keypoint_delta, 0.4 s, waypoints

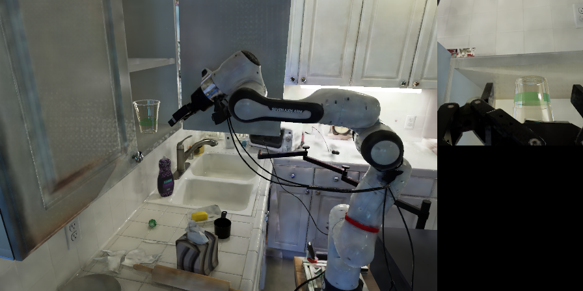R -147 268 1002, -71 64 29, -38 0 -92, 87. Camera 811, 0 34 94, 100 0 0

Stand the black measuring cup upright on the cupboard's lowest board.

R534559486534504520502507526
